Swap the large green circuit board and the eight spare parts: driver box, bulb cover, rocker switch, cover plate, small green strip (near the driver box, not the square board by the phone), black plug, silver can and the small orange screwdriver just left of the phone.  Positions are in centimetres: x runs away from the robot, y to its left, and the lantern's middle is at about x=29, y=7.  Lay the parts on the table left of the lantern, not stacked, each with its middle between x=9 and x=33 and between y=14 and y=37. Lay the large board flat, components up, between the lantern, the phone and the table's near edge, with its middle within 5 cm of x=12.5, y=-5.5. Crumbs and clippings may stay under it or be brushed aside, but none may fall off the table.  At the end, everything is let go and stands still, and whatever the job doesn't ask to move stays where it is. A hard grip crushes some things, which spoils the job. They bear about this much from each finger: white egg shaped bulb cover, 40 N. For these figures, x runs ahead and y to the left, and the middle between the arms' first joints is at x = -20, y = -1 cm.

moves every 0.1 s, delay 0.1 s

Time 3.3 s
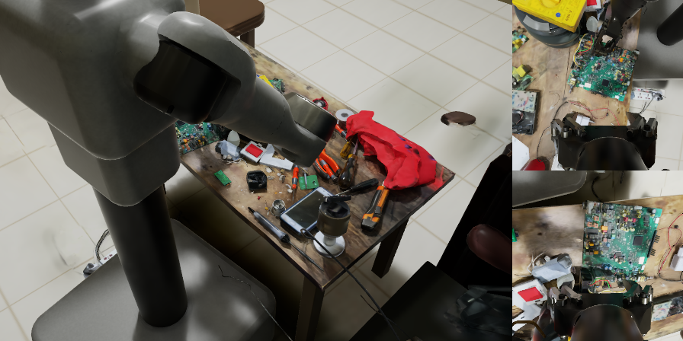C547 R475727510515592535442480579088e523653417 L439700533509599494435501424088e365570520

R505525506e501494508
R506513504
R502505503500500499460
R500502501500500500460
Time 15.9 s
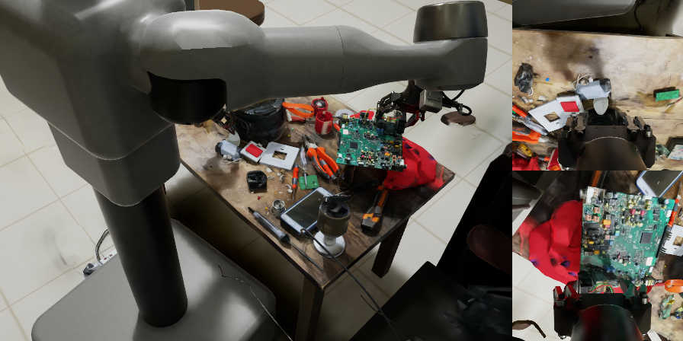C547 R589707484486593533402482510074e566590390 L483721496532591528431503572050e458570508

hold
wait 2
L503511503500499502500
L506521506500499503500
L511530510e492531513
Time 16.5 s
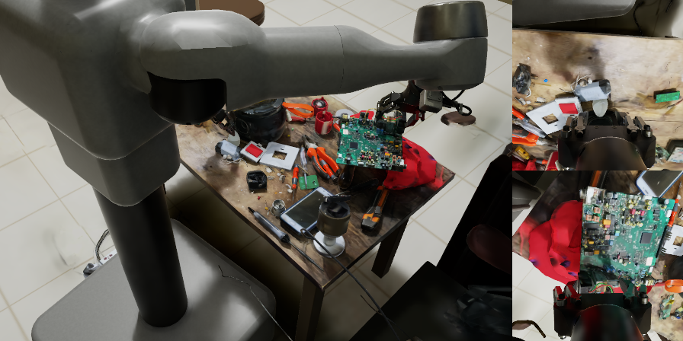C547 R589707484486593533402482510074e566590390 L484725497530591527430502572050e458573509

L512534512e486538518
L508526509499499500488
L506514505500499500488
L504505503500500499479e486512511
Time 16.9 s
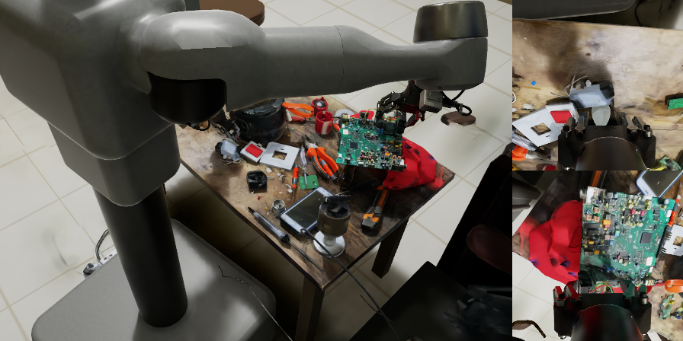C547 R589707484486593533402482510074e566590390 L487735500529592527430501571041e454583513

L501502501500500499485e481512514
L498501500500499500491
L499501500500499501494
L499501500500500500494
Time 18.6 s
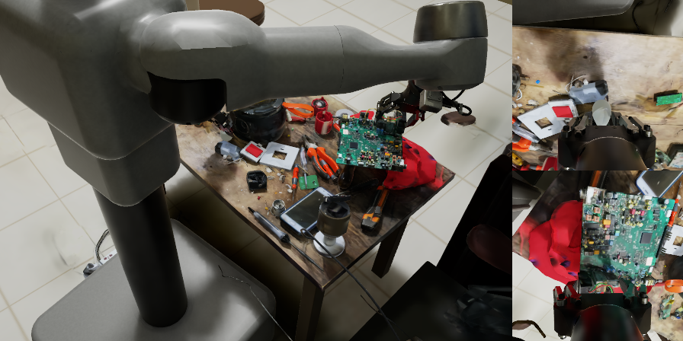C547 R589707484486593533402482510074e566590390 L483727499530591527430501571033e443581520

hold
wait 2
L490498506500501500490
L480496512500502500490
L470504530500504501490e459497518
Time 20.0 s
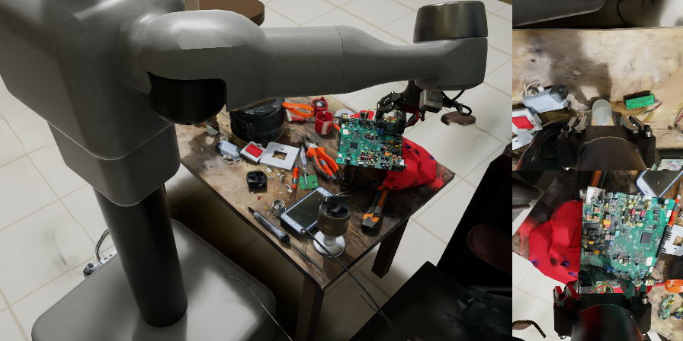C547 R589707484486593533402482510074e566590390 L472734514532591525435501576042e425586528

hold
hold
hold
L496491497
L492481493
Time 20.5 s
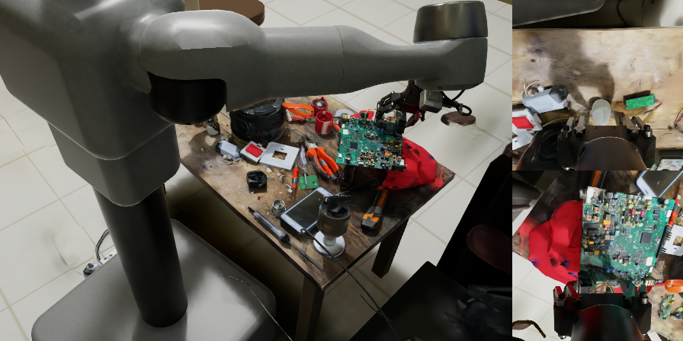C547 R589707484486593533402482510074e566590390 L472734513532591525435501576044e424584528

L489472491
L487468490e473478504
L492478491496495500500e468490505
L497490491493491499500
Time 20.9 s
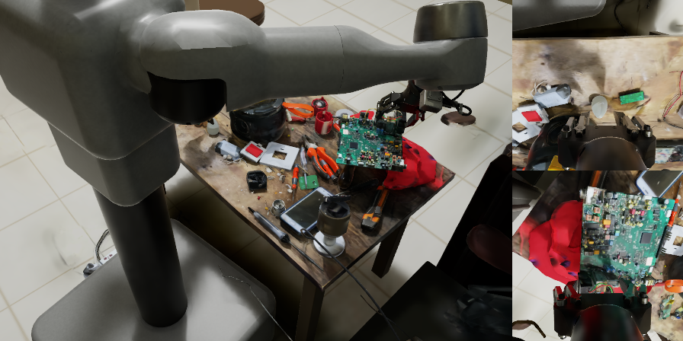C547 R589707484486593533402482510074e566590390 L467724510531592525433502575044e417579529

L503497492491486497500
L502499490488481496500
L503501489484476495506e458519504
L504501490482472495506e455522502
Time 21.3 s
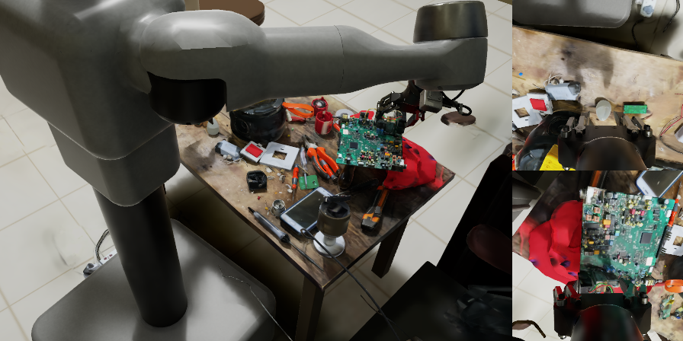C547 R589707484486593533402482510074e566590390 L468723506530594516417517553045e405582530

L505501491482470495505
L506501491482471494500
L505501492482471494500
L504501493482471495500
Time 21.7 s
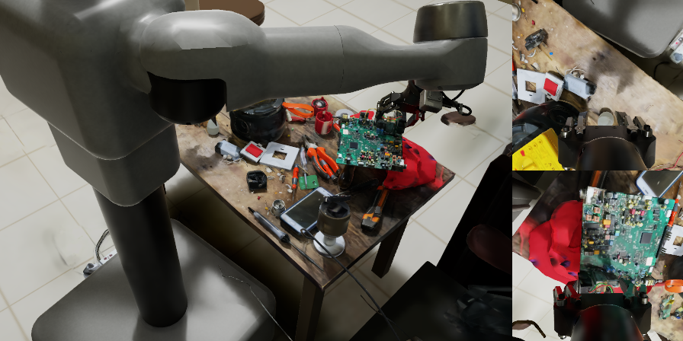C547 R589707484486593533402482510074e566590390 L469724501532595504405532508050e389590530

L505501493482471495500
L505501494482471495500
L504502494482471495500e485506496
L505502494482471495500e490503497
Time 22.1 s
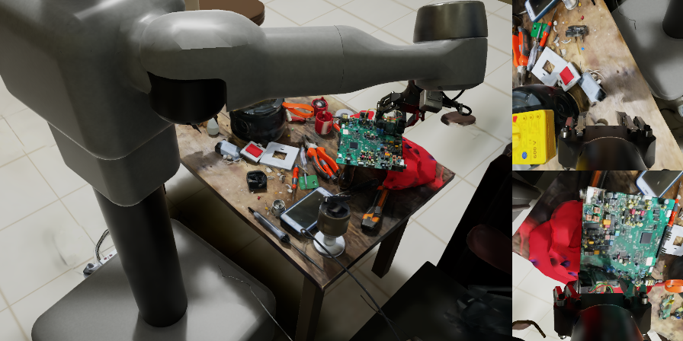C547 R589707484486593533402482510074e566590390 L472724497540591493415534459050e379596528

L503502494482472496500
L504502493482471496500
L505502493484475496500e494506497
L505503492486479497500e501501500
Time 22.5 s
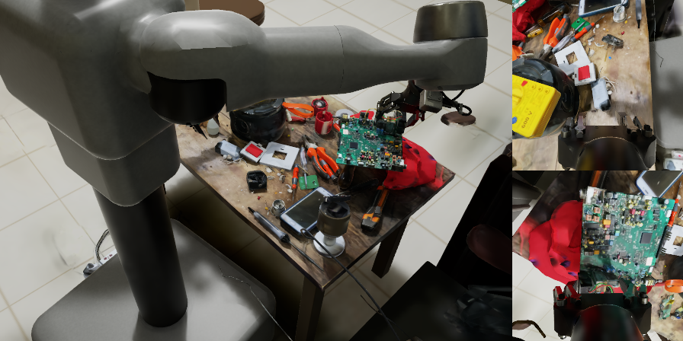C547 R589707484486593533402482510074e566590390 L474724494550586488441523422050e374599526

L503506496491486499500
L504506497494491499500
L503504498497495499500
L501502499e507496503
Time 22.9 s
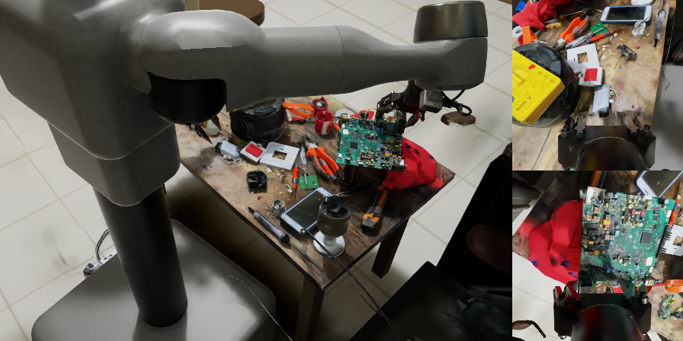C547 R589707484486593533402482510074e566590390 L476726493553584488454516413050e375599526

Le508494503
hold
hold
hold
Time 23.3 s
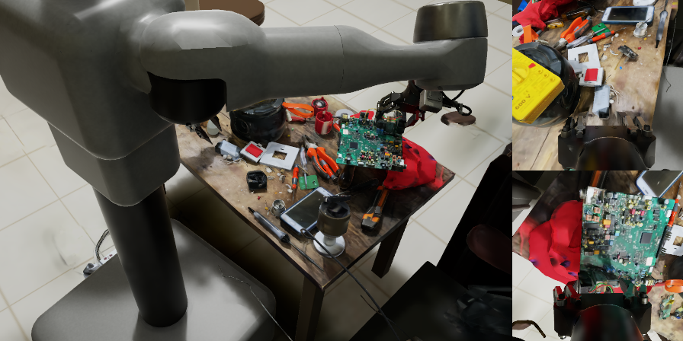C547 R589707484486593533402482510074e566590390 L476726493553584488454516412050e377599527

hold
L503508498501499502500
L506516496502498504500
L509521494501498504500e537506508
L511523496e541504508
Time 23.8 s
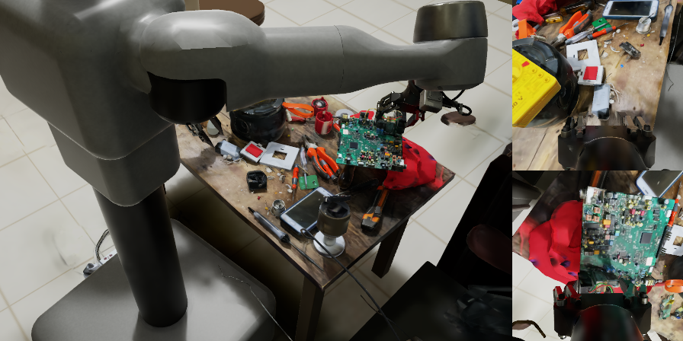C547 R589707484486593533402482510074e566590390 L478731491550586490457515411050e383601528

L507517500
L502510502
L500504501500500501478e517492503
L500502500500500501478e520488504
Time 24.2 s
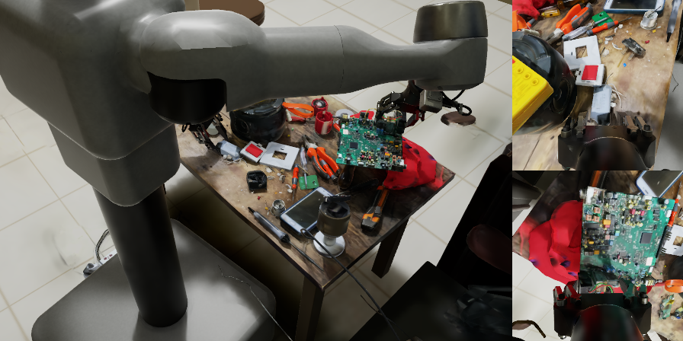C547 R589707484486593533402482510074e566590390 L480736491549586490456514411045e392602530

L500500502501500500484
L499500502501500500492
L499500501500500500492
L499500500500500500492
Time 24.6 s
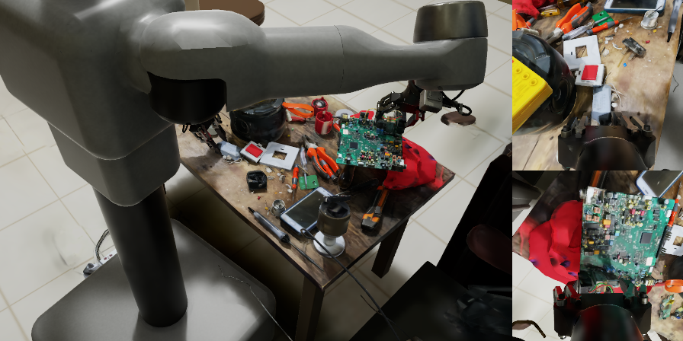C547 R589707484486593533402482510074e566590390 L480735491549587491456515411036e395599530

L497492501500500500465
L495484501
L495477501e495477502
L495475501e496475501
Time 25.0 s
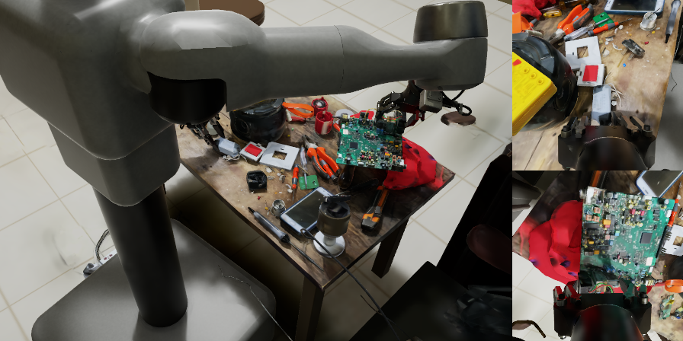C547 R589707484486593533402482510074e566590390 L478731492549587491456515411036e393596530

L497484501
L499494500
hold
hold
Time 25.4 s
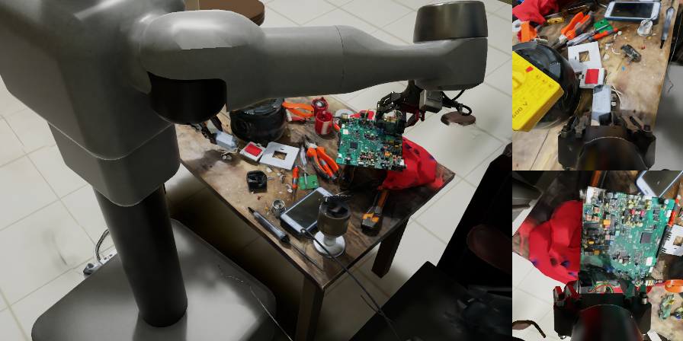C547 R589707484486593533402482510074e566590390 L478727492549587491456515411036e391591530

hold
L492495506500499500490
L485490513500498500490
L472484529500494500490
L464480541500491500490
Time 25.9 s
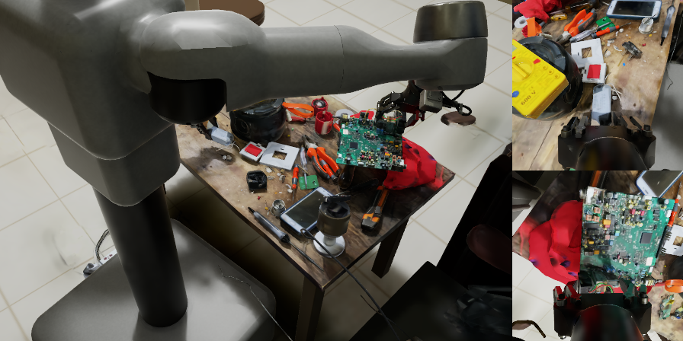C547 R589707484486593533402482510074e566590390 L472723497549587492459515410036e383587528

L462484554501487500490
L466487560501486499490
L477496568501486499490
L486502574501485500490
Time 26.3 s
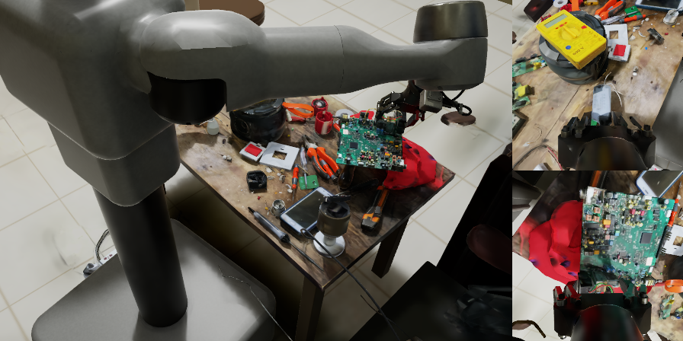C547 R589707484486593533402482510074e566590390 L458719519550587501477514404036e369582524

L507512571501486500490
L524519567502487499490
L537525547501491500490
L539528533501492500490
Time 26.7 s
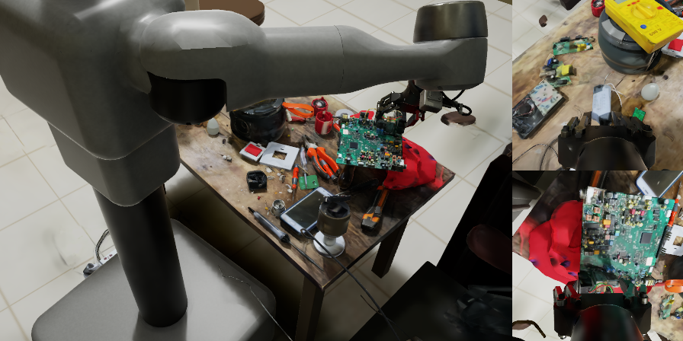C547 R589707484486593533402482510074e566590390 L465725544549587510495514401036e375586527

L528526516501496500490e535522509
L512524507
L502517503
L501509502
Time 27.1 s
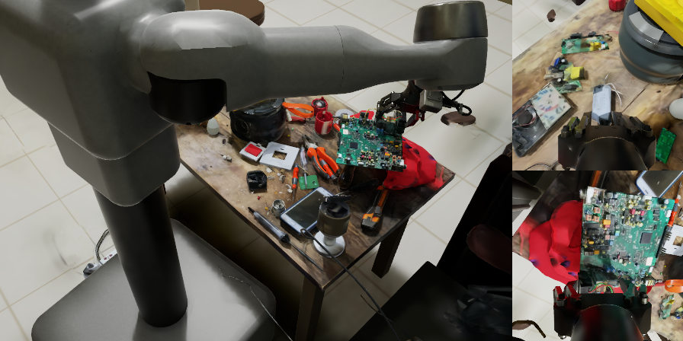C547 R589707484486593533402482510074e566590390 L472735548548587512498515401036e387592530

L502503502500499500514
L502501501500500500512e510496502
L502500501501500499510e509495502
L500500502
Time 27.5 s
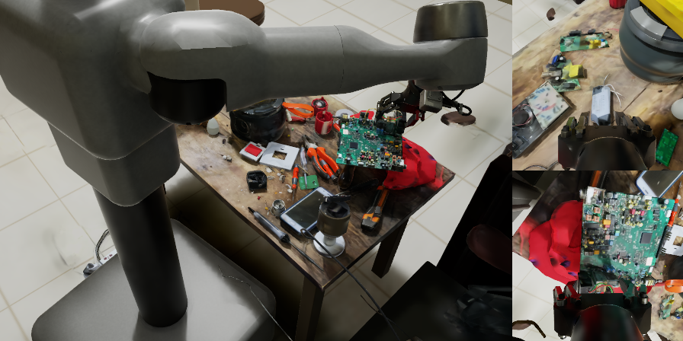C547 R589707484486593533402482510074e566590390 L473735548549586513498515401046e389593530

hold
hold
L496492498
L491483497
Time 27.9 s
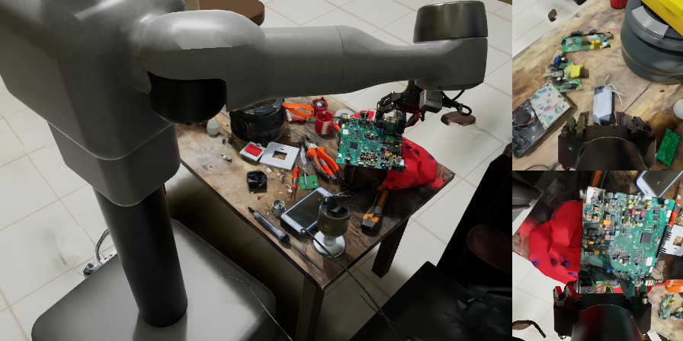C547 R589707484486593533402482510074e566590390 L472734548549586513499515401046e388591530

L488477489500503501500
L489476480500506502500
L493475459500511503500
L494473444501516503500
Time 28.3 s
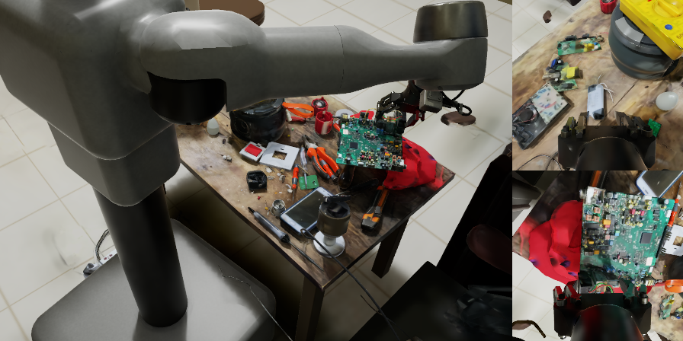C547 R589707484486593533402482510074e566590390 L467725540546588509490516402046e383584529

L499474433500521504500
L501477432500523505500
L508479432501525506506
L511481431501527507506
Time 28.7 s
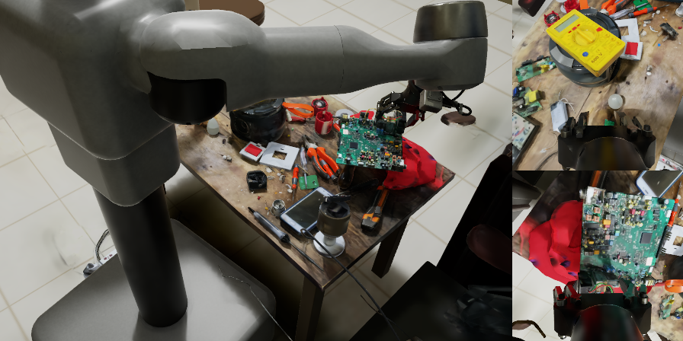C547 R589707484486593533402482510074e566590390 L467716514540591497459515410048e385575528

L519483432501529506510
L523486435501530506507e556488503
L531490438502529506510e569492499
L537494440501529506507
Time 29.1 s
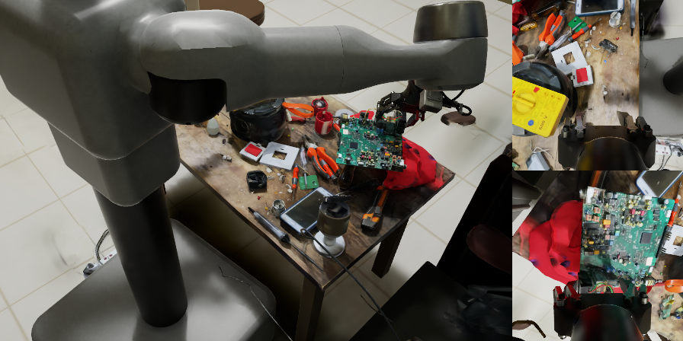C547 R589707484486593533402482510074e566590390 L475711488527595485425511435059e407570528

L543502444501528506506
L549507453502525505500
L550516460502521504500
L549523466501518503500
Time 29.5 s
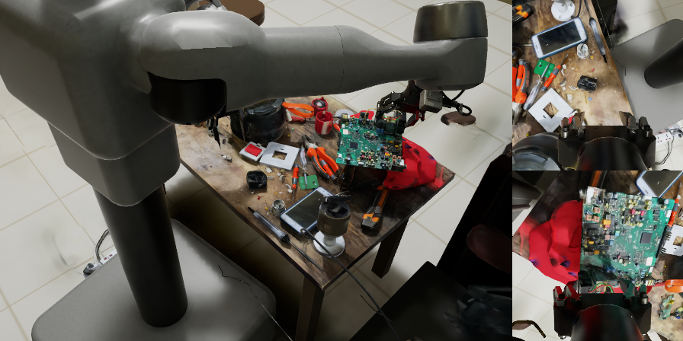C547 R589707484486593533402482510074e566590390 L492713467512597479406504466064e436572522

L533525479501512502500e538532485
L520524489501507501500e516533495
L507515495
L503505497
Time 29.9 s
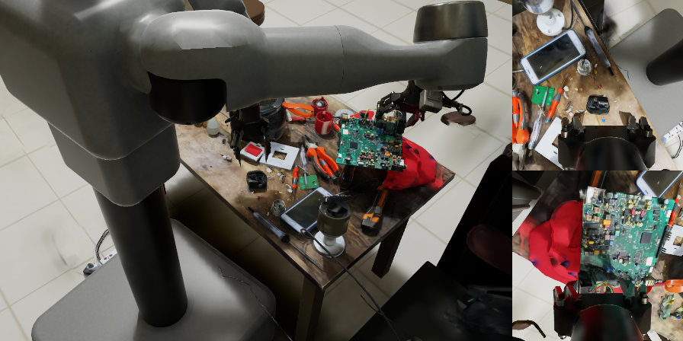C547 R589707484486593533402482510074e566590390 L501722461506597478403501478064e450581516

hold
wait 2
L504508500502503500500
L507515499504506501500
L504525496503505502500
